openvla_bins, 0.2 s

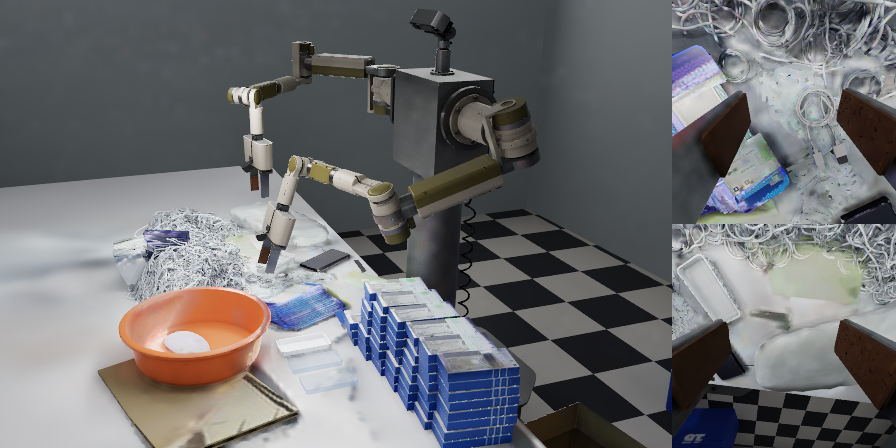R -246 -110 2251, 1 94 34, -47 -30 83, 78. L -199 115 2000, -29 93 22, -36 -31 88, 66. Camera 883, 0 -94 -34

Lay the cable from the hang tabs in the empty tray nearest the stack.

128 128 128 128 128 128 236 120 135 147 128 128 128 196
